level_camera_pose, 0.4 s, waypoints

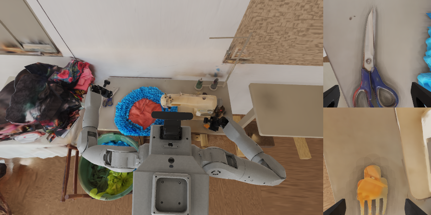R 417 1413 581, -29 92 26, 24 -20 95, 63. L -457 1356 854, 21 88 43, 89 1 -46, 76. Camera 1474, 1 88 47, 100 -1 0
R604853395471592526524480595063 L386839463521588543589501454076

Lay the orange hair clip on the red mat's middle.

R604860397471592527524480595063 L386839463521588543589502454077
